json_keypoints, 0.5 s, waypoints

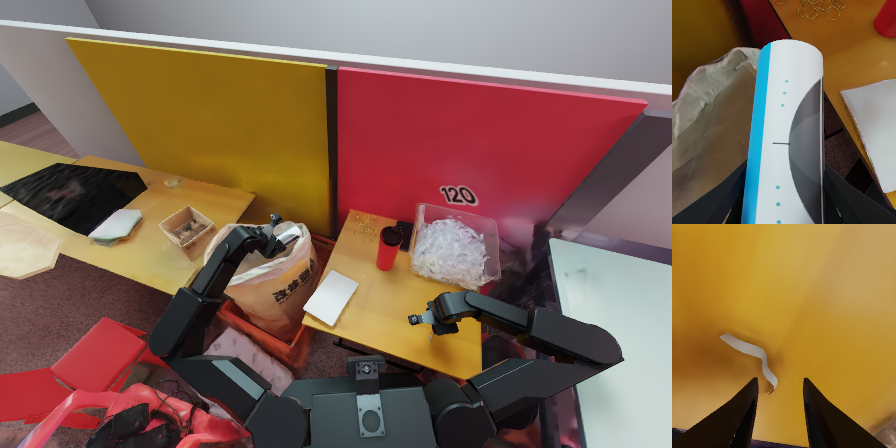R 251 -273 45, 7 -7 -99, 100 4 7, 35. L 515 243 187, 42 -47 -78, -75 -66 -1, 46. Camera -68 70 942, 66 -3 -75, -6 -100 -1
{"right": {"points": [242.0, -264.8, 164.7, 223.7, -274.4, 43.4, 278.1, -272.1, 47.3]}, "left": {"points": [464.7, 298.9, 280.7, 490.6, 221.1, 187.0, 540.2, 264.8, 187.7]}}

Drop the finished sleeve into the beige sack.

{"right": {"points": [237.9, -262.1, 157.2, 217.7, -274.5, 36.3, 272.4, -270.2, 39.3]}, "left": {"points": [504.0, 376.1, 272.3, 546.9, 308.3, 178.9, 580.6, 352.2, 178.9]}}
